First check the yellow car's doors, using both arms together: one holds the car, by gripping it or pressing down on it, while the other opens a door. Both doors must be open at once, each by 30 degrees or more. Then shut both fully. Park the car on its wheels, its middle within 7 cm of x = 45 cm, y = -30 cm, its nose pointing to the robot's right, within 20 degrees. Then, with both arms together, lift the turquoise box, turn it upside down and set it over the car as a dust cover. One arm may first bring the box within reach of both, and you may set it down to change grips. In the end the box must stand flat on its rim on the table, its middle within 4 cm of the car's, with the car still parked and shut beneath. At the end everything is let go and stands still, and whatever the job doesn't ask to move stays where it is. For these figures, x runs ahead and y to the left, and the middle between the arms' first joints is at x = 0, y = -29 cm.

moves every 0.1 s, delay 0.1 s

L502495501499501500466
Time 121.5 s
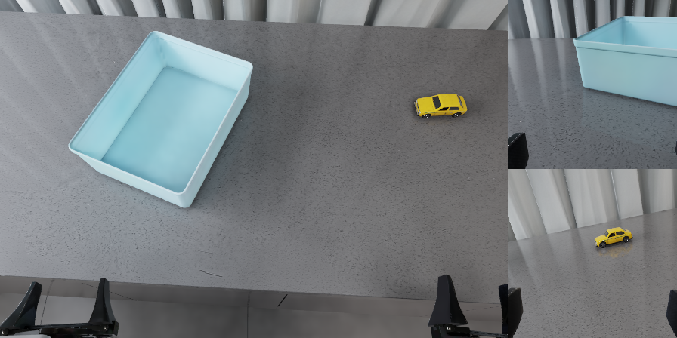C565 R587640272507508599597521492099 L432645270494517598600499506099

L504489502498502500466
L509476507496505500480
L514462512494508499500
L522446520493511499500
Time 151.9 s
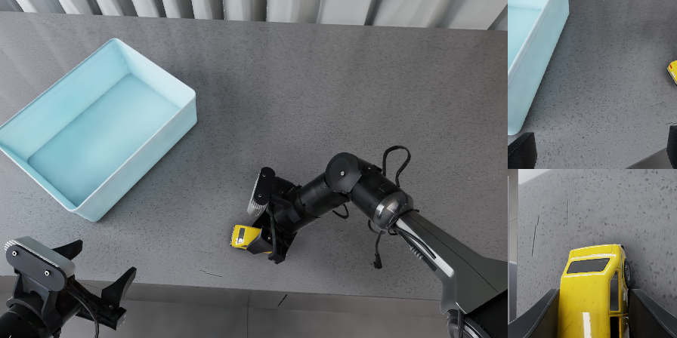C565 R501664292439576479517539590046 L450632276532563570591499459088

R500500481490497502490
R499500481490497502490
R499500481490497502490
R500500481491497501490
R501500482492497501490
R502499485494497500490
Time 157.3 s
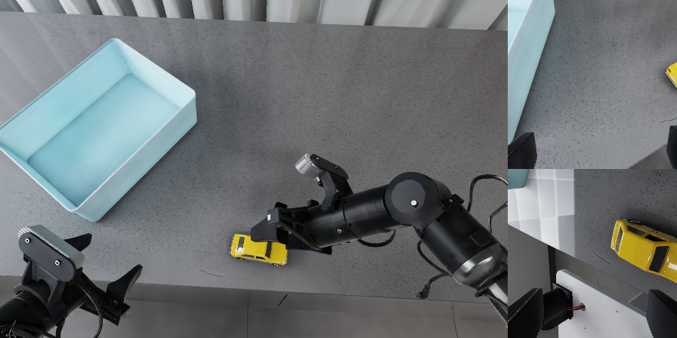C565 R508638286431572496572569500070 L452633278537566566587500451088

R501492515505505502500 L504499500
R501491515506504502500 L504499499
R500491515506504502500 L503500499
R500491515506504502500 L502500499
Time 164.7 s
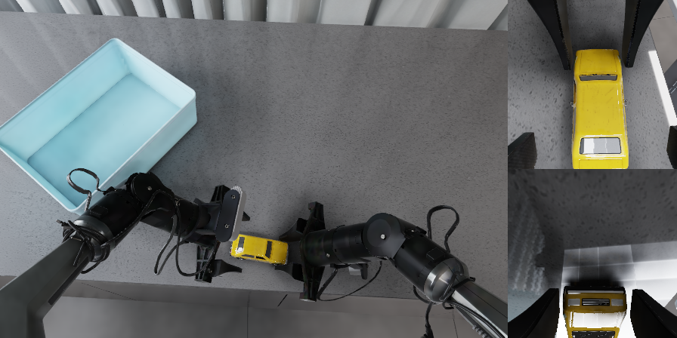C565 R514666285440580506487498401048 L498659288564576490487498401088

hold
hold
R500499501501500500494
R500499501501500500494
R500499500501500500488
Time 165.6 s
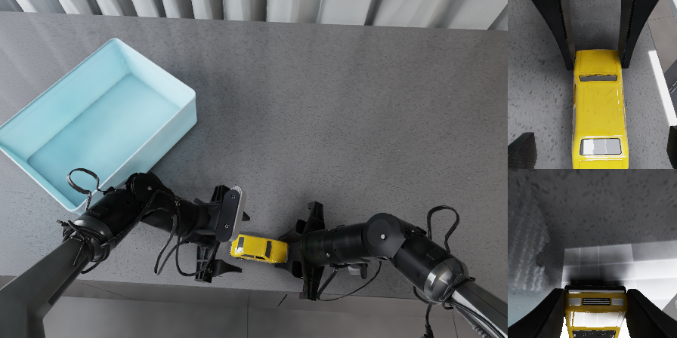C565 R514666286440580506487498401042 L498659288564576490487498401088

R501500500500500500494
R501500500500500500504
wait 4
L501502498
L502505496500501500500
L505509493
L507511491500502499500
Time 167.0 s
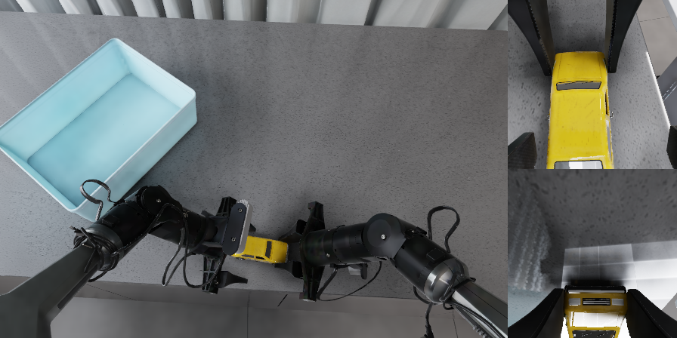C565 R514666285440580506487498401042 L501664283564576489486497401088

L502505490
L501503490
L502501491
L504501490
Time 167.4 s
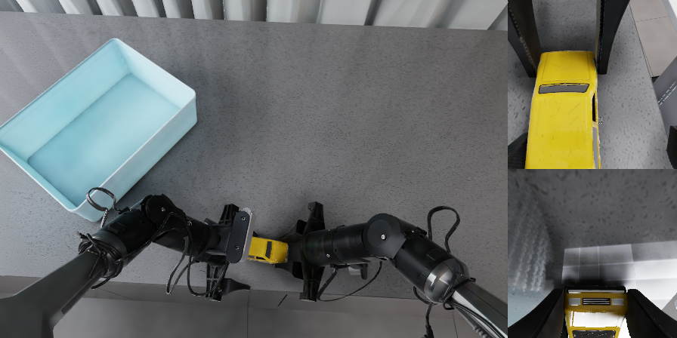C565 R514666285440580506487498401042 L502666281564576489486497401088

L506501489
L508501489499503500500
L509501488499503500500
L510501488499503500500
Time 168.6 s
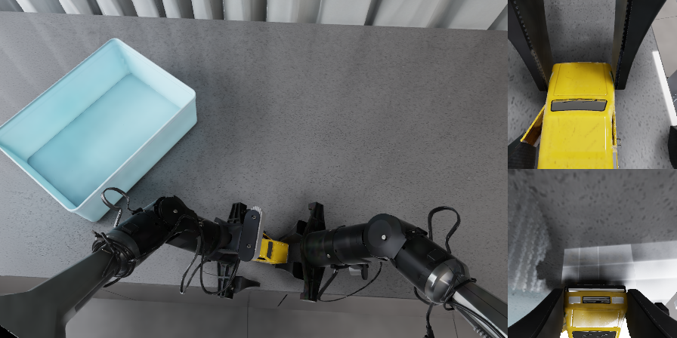C565 R514666285440580506487498401042 L506668283564577492489499401088

L505496497499505500500
L505496497499505500500
L506496497499504500500
L506496497499504500500
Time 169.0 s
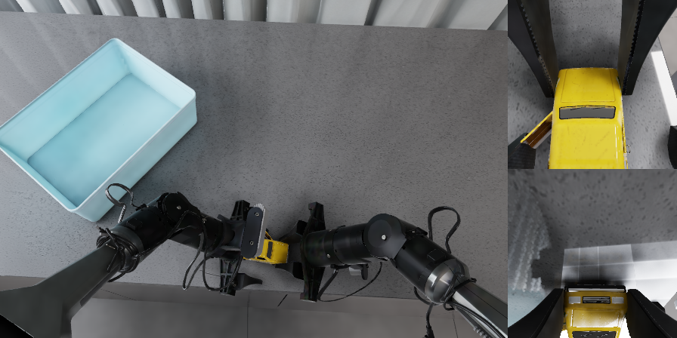C565 R514666285440580506487498401042 L507668284564576491488498401088

L504496496499504500500
L503496495500504500500
L499489500500504500500
L495482506499504500500
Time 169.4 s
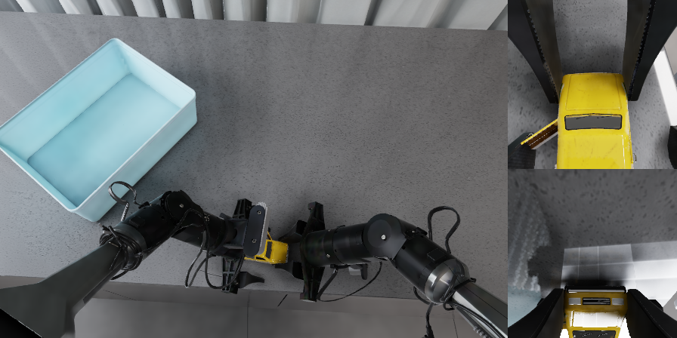C565 R514666285440580506488498401042 L508668285564576491488498401088

L495483506499504500500
L496486503500503499500
L496493501
L497495501
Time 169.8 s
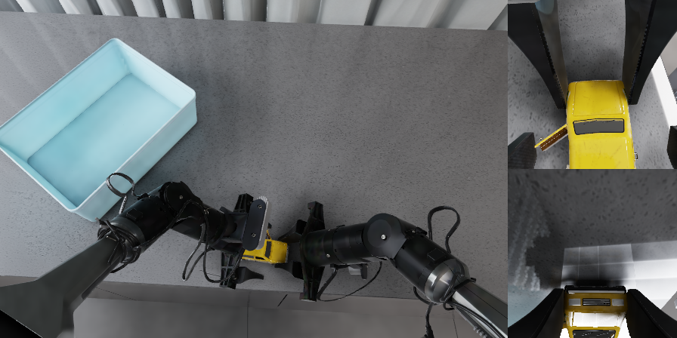C565 R514666285440580506488499401042 L508665286564576488485497401088

L497495501
L497495501
L497496501
L499496501
L500496501
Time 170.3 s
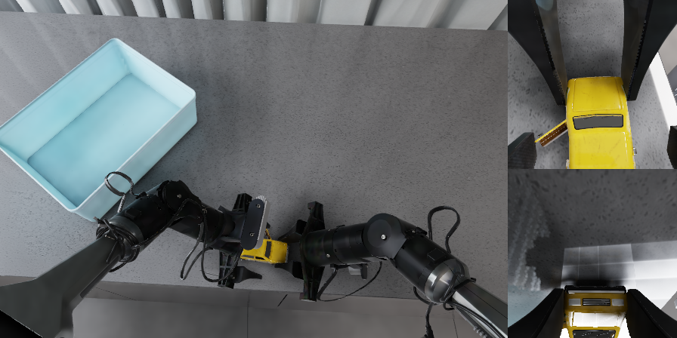C565 R514666285440580506488499401042 L507665286564576487484497401088

L500497500
hold
hold
L494498501
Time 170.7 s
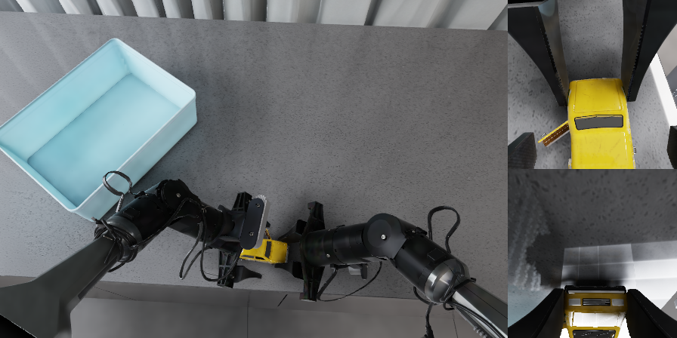C565 R514666285440580506488499401042 L507664286564576488484498401088

L487495503
L489498505
L493502506
L498507509
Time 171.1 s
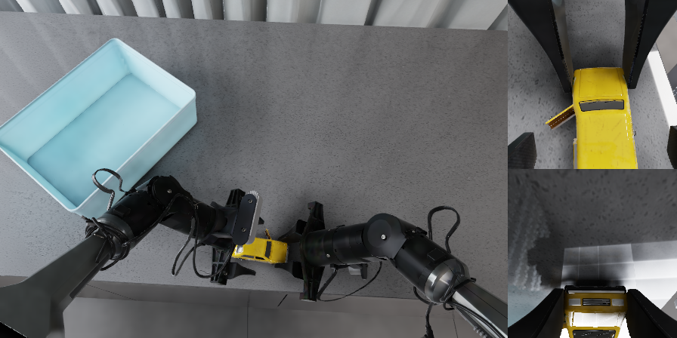C565 R514666285440580506488499401042 L504662287564576488485497401088

L499512513
L499513514
L499511513
L500507511
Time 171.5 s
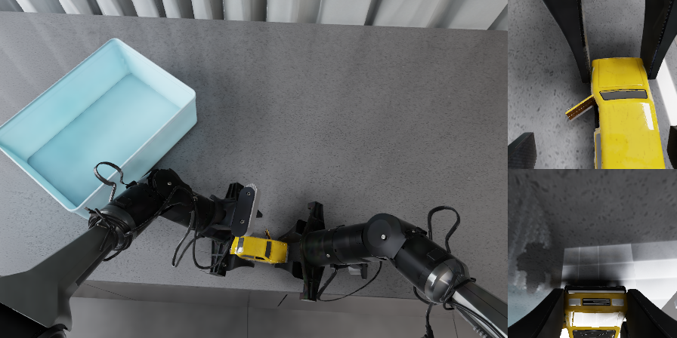C565 R514666285440580506488498401042 L503664291564576489485498401088

L501505509
L503505506
L504505506
L507505504
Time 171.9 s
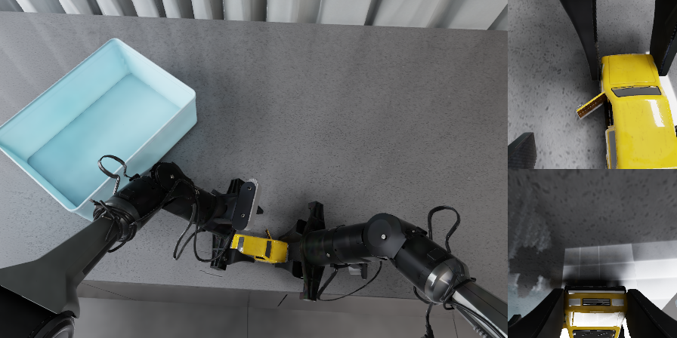C565 R514666286440580506487498401042 L504665293564576487483497401088

L509506502
L511506502
L513507501
L512506501
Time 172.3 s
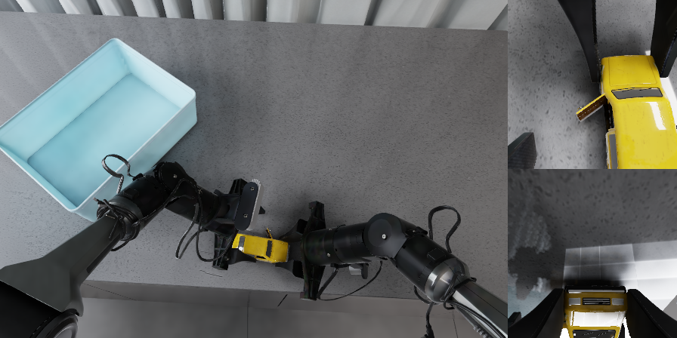C565 R514666286440580507487498401042 L505665293564576486483497402088

L513506500
L513507494
L513508488
L513509486
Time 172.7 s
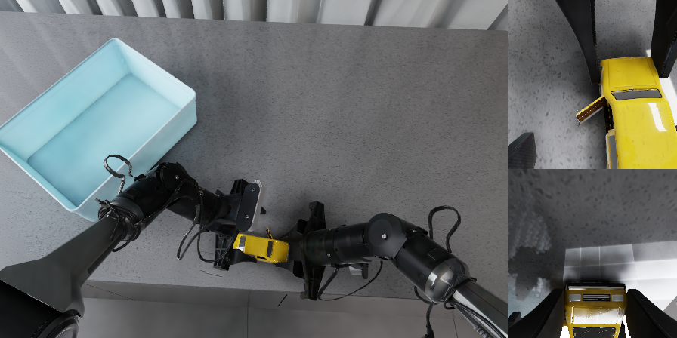C565 R515666286440580507487498401042 L505665293563576487483498402088

L513509486
L511508491
L508507496
L505506499
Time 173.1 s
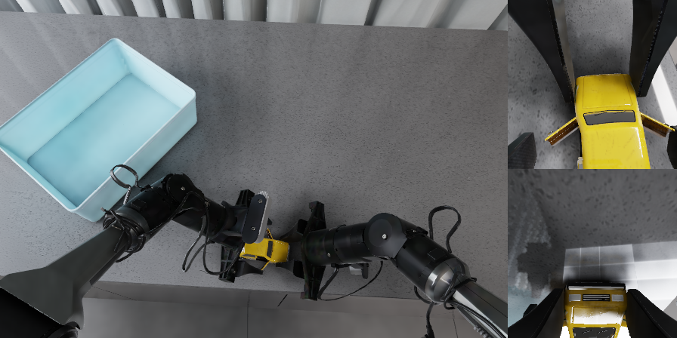C565 R515666286440580507487498401042 L508666288564576485482496402088

L505506498
L506507497
L507507496
L507507496
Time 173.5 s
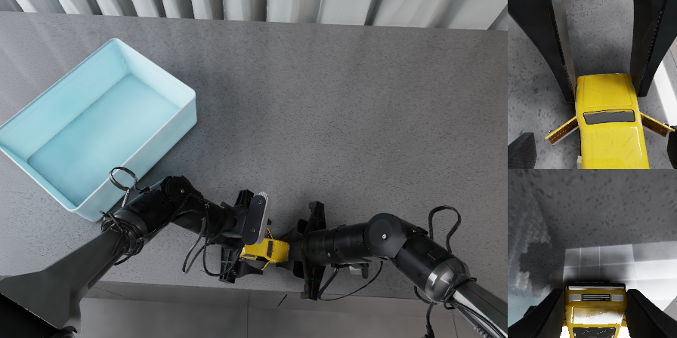C565 R515666286440580507487499401042 L508666288564576487483497401088

L507507496
L501499496
L495491496
L493491496
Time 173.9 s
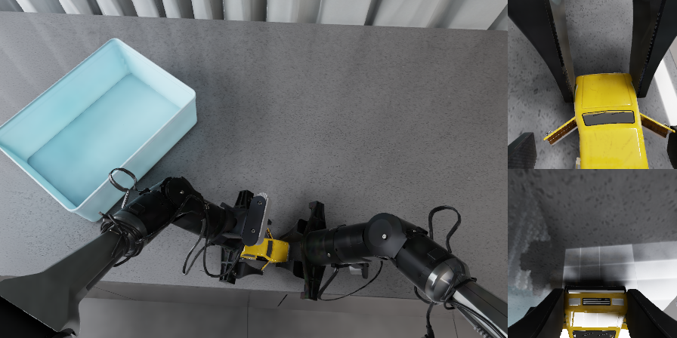C565 R514666286440580507487499401042 L508665288564576488484498401088

L491493496
L490498497
L490500497
L492501497
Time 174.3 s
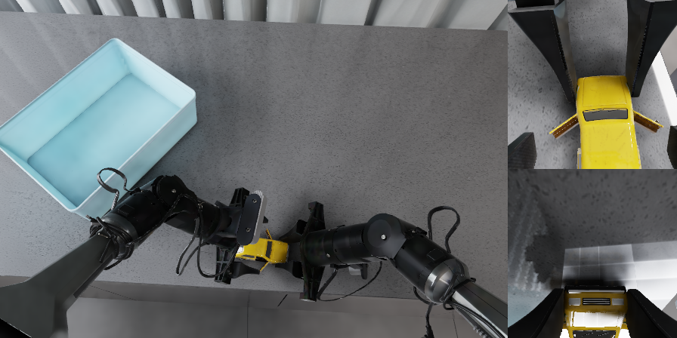C565 R514666285440580506487498401042 L506662288564576489484499401088

L495502497
L497503497
L498504497
L498504496
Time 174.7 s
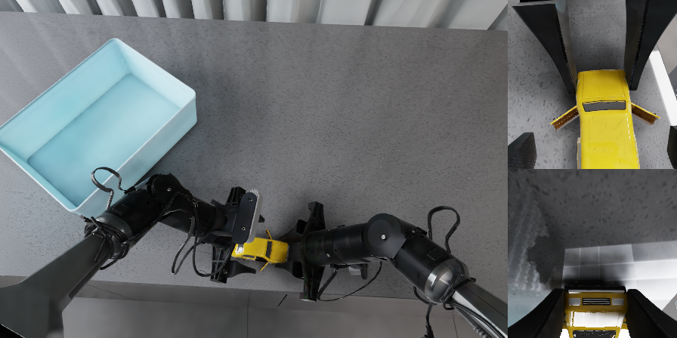C565 R514666285440580506487498401042 L504661288564576489484499401088

L498504496
L499503497
hold
hold
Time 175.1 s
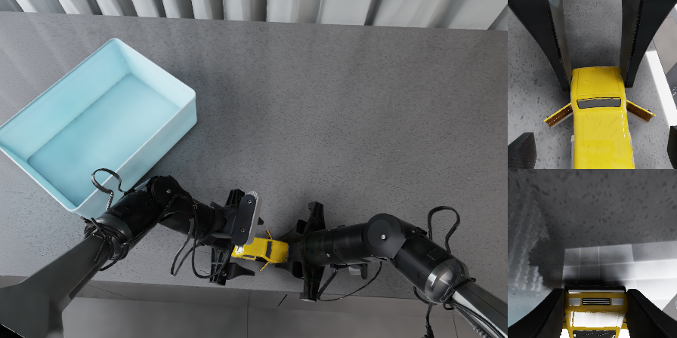C565 R514666285440580506487498401042 L504662287564576488484497401088

hold
L502502500500500500509
L504503500500500500509
L508505499500500500505
L511508499
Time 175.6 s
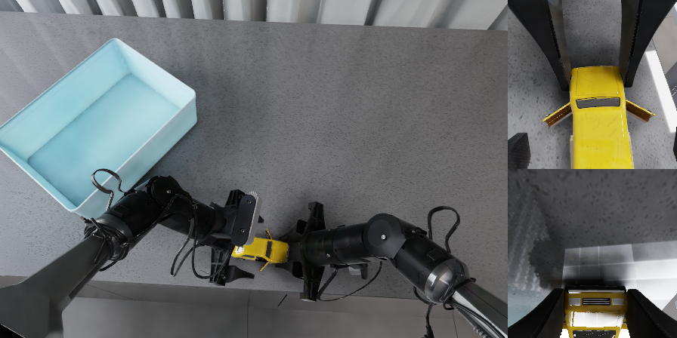C565 R514666285440580506487498401042 L504662287564576488484497401097

L513509499
L514509500
L514508500
L514508500
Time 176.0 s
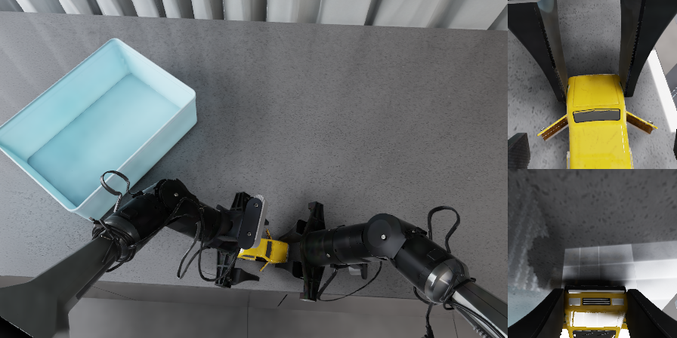C565 R514666285440580506487498401042 L507664286564576487483497401097

L512506500
L511505501
L507503502500499500495
L505502503500499500495
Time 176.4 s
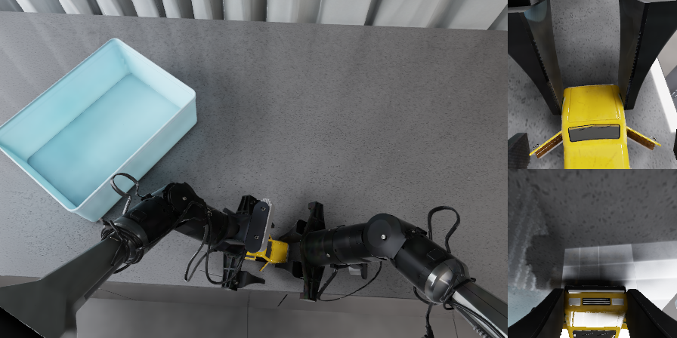C565 R514666285440580506487498401042 L509665285563576487483498402096

L502502505500498500491
L500503505500498500491
L497503506500499500491
L495503505500499500491
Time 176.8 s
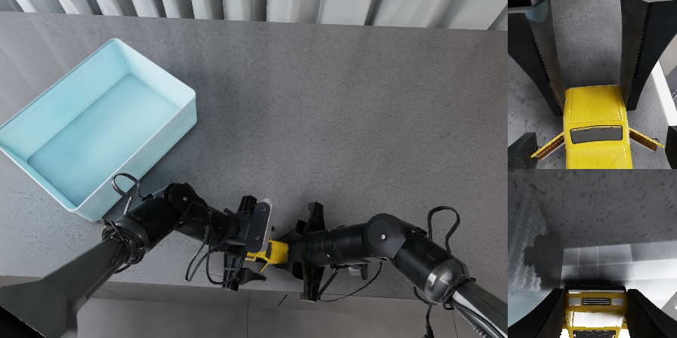C565 R514666285440580506488498401042 L509665285563576487483498401084

L495503505500499500491
L495503503499500500491
L495503503500500500491
L496502502500500500491
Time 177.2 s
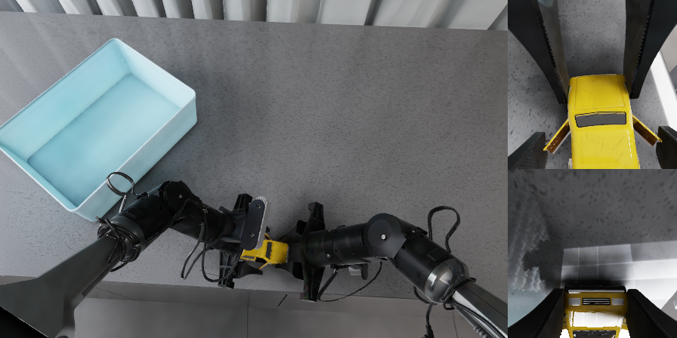C565 R514666285440580506488498401042 L507665286564576487484497401072

L498502502500500500491
L500501501500499500491
L502500500500500500491
L503500499500500500491
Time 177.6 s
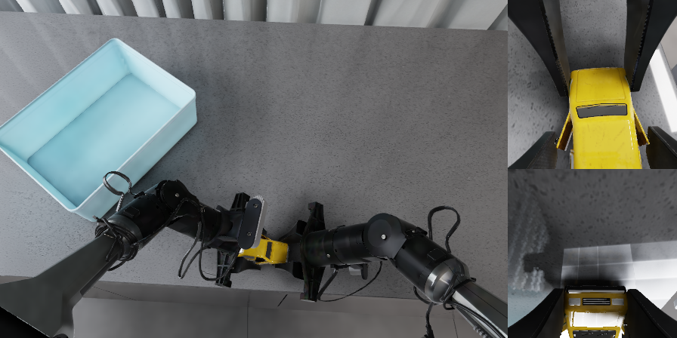C565 R514666285440580506488498401042 L506666286564576488484497401059

L503500500500500500491
L502500500500500500491
L502500501500500500491
L502500501500499500491
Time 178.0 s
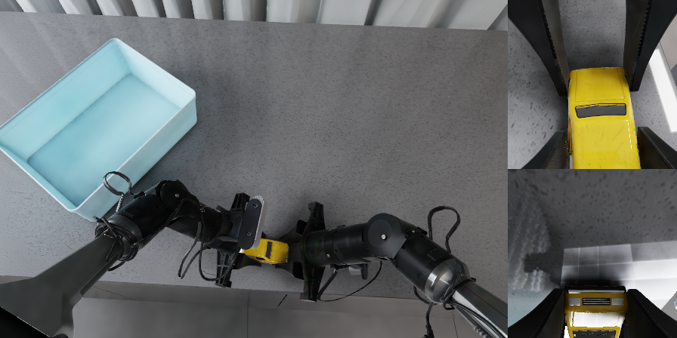C565 R514666285440580506488498401042 L506666286564576487484497401047

L502500501500499500491
L502500501500499500495
L502500501500499500495
L502500501500499500495
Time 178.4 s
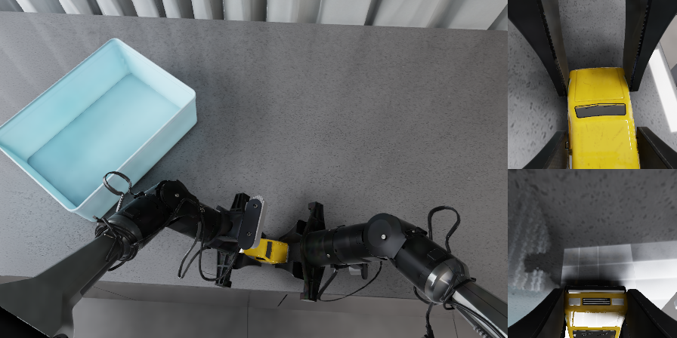C565 R514666285440580506488498401042 L506666286564576487484497401046

L502500501500500500506
hold
hold
hold
hold
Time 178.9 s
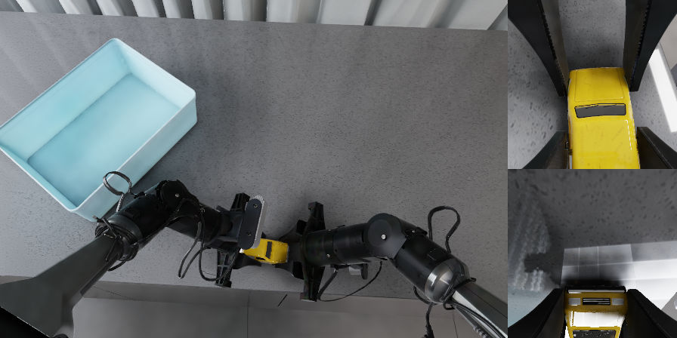C565 R514666285440580506488498401042 L506666286564576487484497401046

hold
hold
hold
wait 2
R499500500500500500527
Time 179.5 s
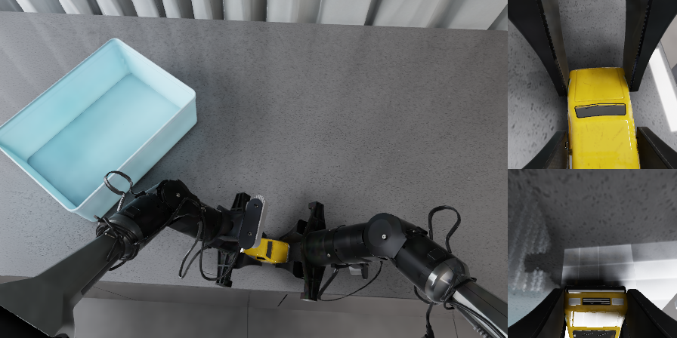C565 R514666285440580506488498401042 L506666286563576487484497401046

R499499500500500500527
R500500500500500500518
L497500500
L497500500
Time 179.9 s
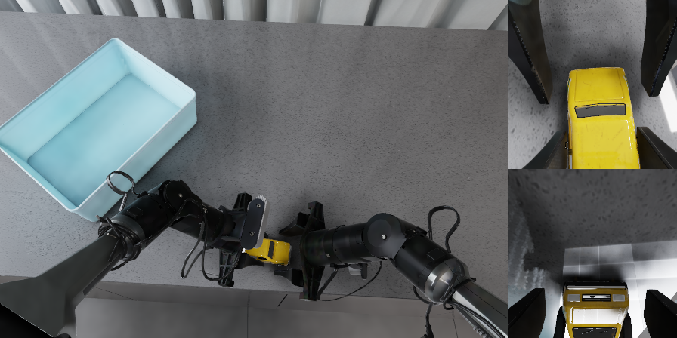C565 R514666285440580506487498401067 L507666286563576487484497401046

L498500500
L498500500
R503498499
R505496499
R512489498
R519484496
R527480494500499499500 L499499499
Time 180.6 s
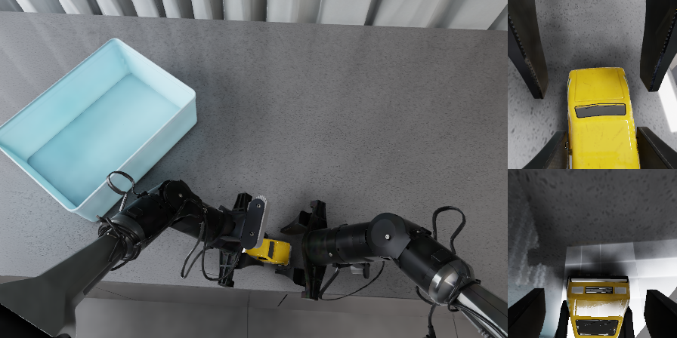C565 R515664286439579507487499401068 L507666286563576487484497401046

R530478493501497499500 L499498499
R531481494505495498500 L499493499
R530484495508492498500 L499488499
R527488497512489497500 L499483505500499500500
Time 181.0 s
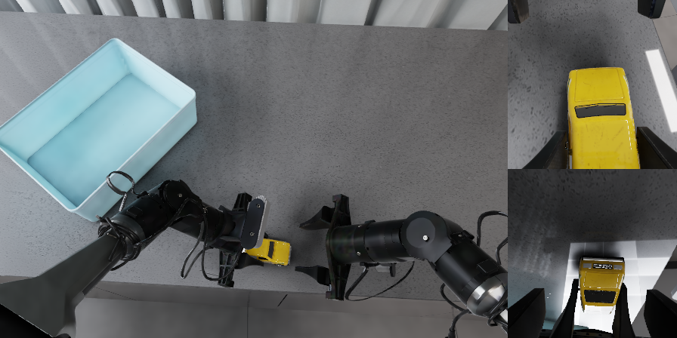C565 R523656286439578510488503401068 L507666286564576487484497401046

R525491499515487496500 L499479511500498500500
R524493500517486495500 L499480523501496500500
R524494501518486494500 L499483532501494500500
R523495501518486494500 L499489540500492500500
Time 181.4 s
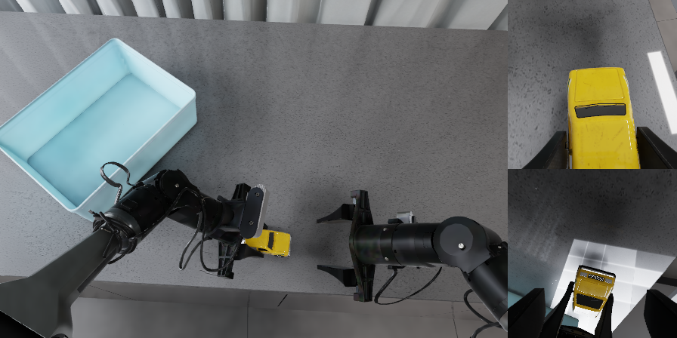C565 R531650287439577518501523403068 L507660291564576489486498401046

R522496501517487494500 L498495544499491500500
R517498500512490495500 L498498536499493500500
R517498500512491494500 L498498537500493501500
R518498500513490493500 L499496540501493501500
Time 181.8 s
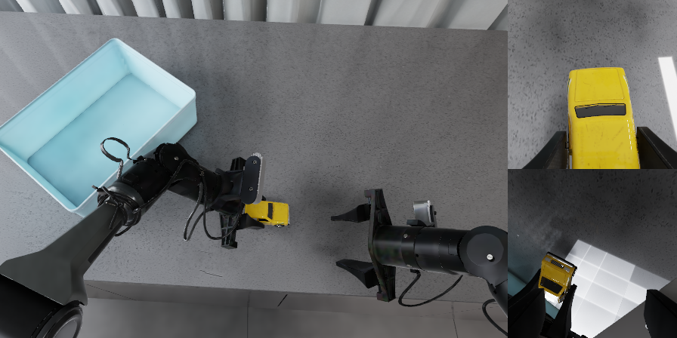C565 R537647288440576524514540409068 L506660302565576494494497400046

R516500500511491494500 L500495535501493500500
R517500500512491493500 L499494538501492500500
R518500500513491493500 L499493541501492500500
R516500501511492493500 L499492536501493500500
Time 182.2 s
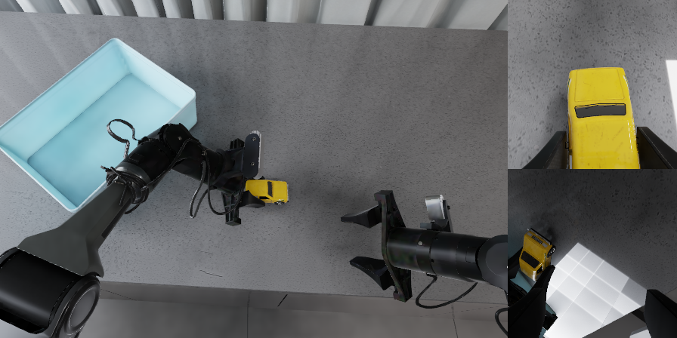C565 R542644288442576530526552419068 L506661315564576497501496400046

R517500501512492492500 L498491538502492500500
R519499501513491492500 L499490541502491500500
R516501501511493493500 L499489535503493499500
R517501501512492491500 L499490532503493499500
